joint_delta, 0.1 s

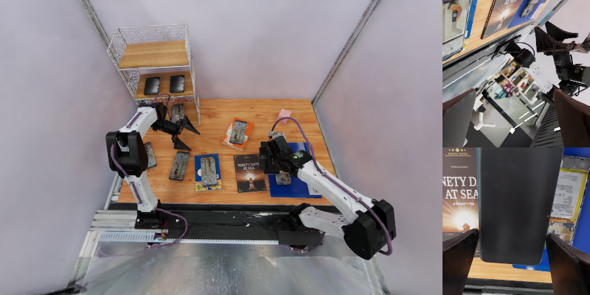R joints 30 66 46 -42 14 23, 239 -209 118, 55 2 -84, 5 -100 1, 76. L joints 0 113 92 -76 56 -23, 324 157 187, -7 -83 -55, 49 -51 71, 84. Camera -114 11 864, 51 2 -86, 2 -100 -1

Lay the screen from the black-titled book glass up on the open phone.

R496526470500488507485 L499497499503503498501
